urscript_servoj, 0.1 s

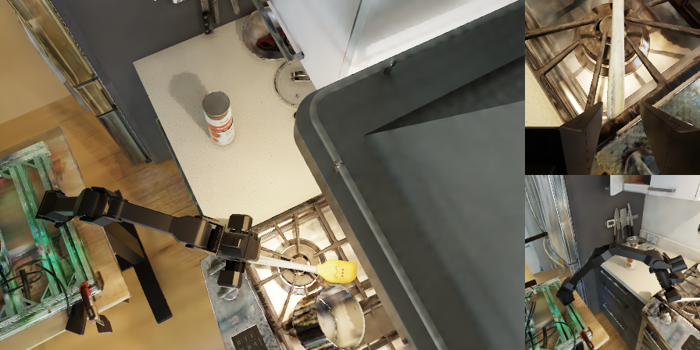R joints -50 133 117 -47 -3 -4, 370 -425 100, 34 -33 -88, -70 -71 0, 35. Camera 289 -611 1466, 17 24 -95, 82 -57 0
servoj([-0.8688, 2.3175, 2.0492, -0.8128, -0.0470, -0.0774])
rq_move(151)

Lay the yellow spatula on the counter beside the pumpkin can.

servoj([-0.8664, 2.3238, 2.0485, -0.8046, -0.0441, -0.0751])
rq_move(148)
